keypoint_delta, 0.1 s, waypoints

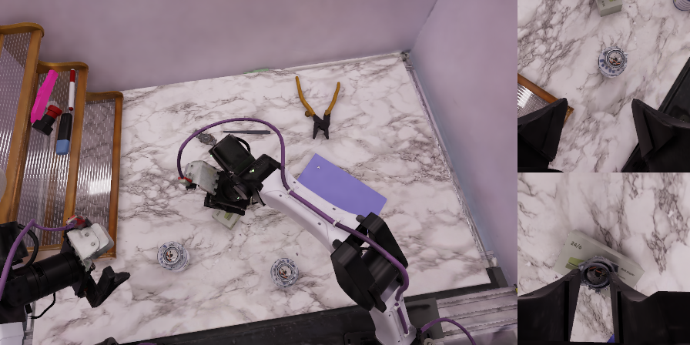R -84 826 272, -51 86 6, 11 0 99, 33. L -292 683 110, 59 65 48, 63 0 -77, 77. Camera 891, -1 92 39, 100 1 0

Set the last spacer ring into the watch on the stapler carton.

R501502499502500508502500496 L499500501504499495500499503
